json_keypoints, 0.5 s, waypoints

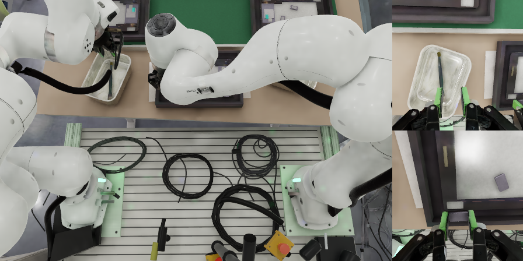R 294 89 66, 0 1 -100, 2 -100 -1, 28. L 378 287 159, 17 0 -99, 1 -100 0, 27. Camera -144 10 973, 31 0 -95, 0 -100 0
{"right": {"points": [294.1, 88.1, 185.9, 293.7, 112.6, 66.0, 294.6, 65.0, 65.7]}, "left": {"points": [357.5, 286.6, 277.1, 377.8, 263.1, 158.8, 377.5, 309.9, 158.7]}}

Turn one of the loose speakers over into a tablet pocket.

{"right": {"points": [295.2, 94.9, 175.1, 295.3, 104.7, 55.0, 295.7, 84.7, 55.1]}, "left": {"points": [357.6, 286.8, 277.0, 377.7, 263.7, 158.7, 377.5, 310.3, 158.7]}}
